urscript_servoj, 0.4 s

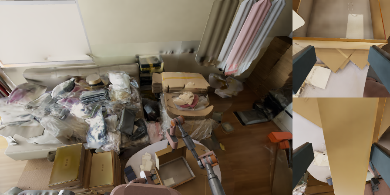R joints 162 -90 -129 -53 44 124 103, 502 -179 274, -18 -6 -98, -91 -36 19, 71. L joints -80 -96 157 -105 13 65 -1, 292 -67 111, 30 -58 -76, -89 -46 0, 67. Camera -60 5 1428, 70 4 -71, 7 -100 1
servoj([2.8258, -1.5634, -2.2556, -0.9238, 0.7731, 2.1720, 1.8043]) # right
rq_move(24) # right
servoj([-1.3953, -1.6737, 2.7393, -1.8273, 0.2197, 1.1364, -0.0164]) # left
rq_move(36) # left

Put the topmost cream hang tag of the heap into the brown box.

servoj([2.8309, -1.5610, -2.2522, -0.9203, 0.7733, 2.1673, 1.8031]) # right
rq_move(21) # right
servoj([-1.2782, -1.6856, 2.5903, -1.8568, 0.4635, 1.0735, -0.2055]) # left
rq_move(35) # left
